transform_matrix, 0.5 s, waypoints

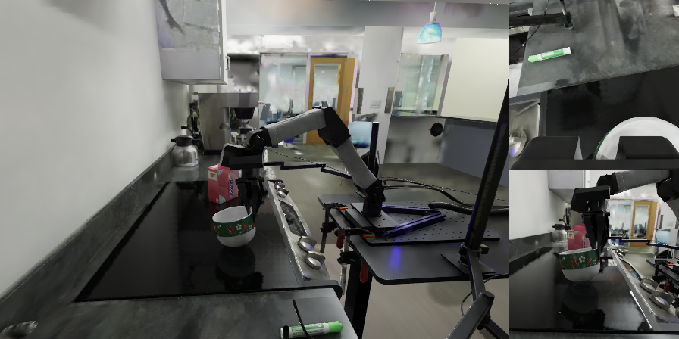R 456 162 95, 6 78 -63, 98 -16 -10, 7. Camera 500 814 441, -7 -95 -29, -100 8 0
matrix: 0.173 0.983 0.063 0.456 0.610 -0.157 0.777 0.162 0.773 -0.096 -0.627 0.095; gripper: 0.007

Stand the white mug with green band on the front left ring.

matrix: -0.046 0.995 -0.090 0.442 0.568 0.100 0.817 0.157 0.822 -0.013 -0.570 0.089; gripper: 0.000
